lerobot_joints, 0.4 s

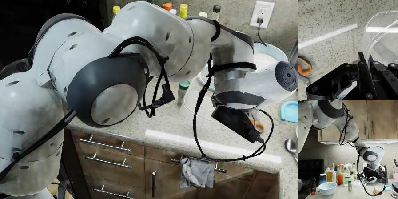R joints -3 19 -12 -114 44 126 -58, 614 -54 148, 15 46 -88, -33 86 39, 7. Camera -2 -335 899, 49 47 -74, 70 -72 0
{"j1.pos": -3.0, "j2.pos": 18.6, "j3.pos": -11.9, "j4.pos": -113.6, "j5.pos": 43.6, "j6.pos": 126.1, "j7.pos": -58.3, "grip.pos": 8}

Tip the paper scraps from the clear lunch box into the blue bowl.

{"j1.pos": -3.0, "j2.pos": 25.4, "j3.pos": -7.8, "j4.pos": -116.3, "j5.pos": 52.2, "j6.pos": 149.0, "j7.pos": -81.1, "grip.pos": 0}
